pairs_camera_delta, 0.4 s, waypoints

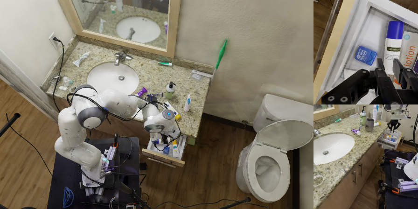R 46 239 1377, -6 54 84, -11 -84 53, 22. Camera 1332, 0 -45 -89

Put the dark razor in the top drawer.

position x=-8 y=-169 z=-64 rotation rx=-0.4 ry=+0.6 rz=+0.7
